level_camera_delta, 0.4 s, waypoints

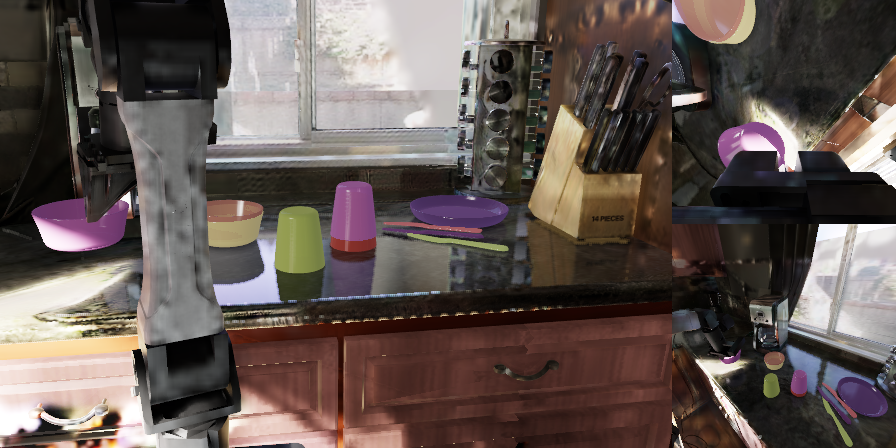R -304 185 703, -14 97 21, 55 25 -80, 0. Camera 298, 0 27 96, 100 0 0

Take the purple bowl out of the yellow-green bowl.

R493555487499495499499
